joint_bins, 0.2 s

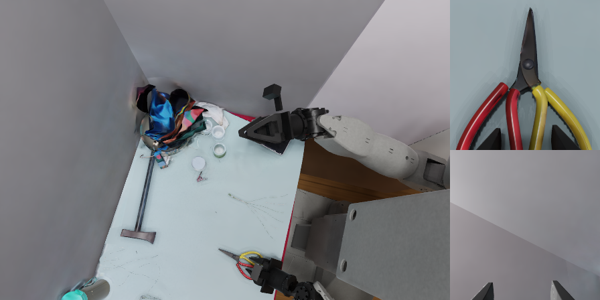R joints 24 -6 -6 133 -90 -31 10, 439 -155 394, 76 52 38, 47 -5 -88, 38. L joints -35 33 -26 -123 32 22 -36, 305 155 17, 74 -6 -67, -8 -100 0, 34. Camera 428 52 966, 8 -25 -96, -95 -30 0

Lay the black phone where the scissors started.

140 128 128 128 150 139 141 129 124 130 131 116 130 134 124 99
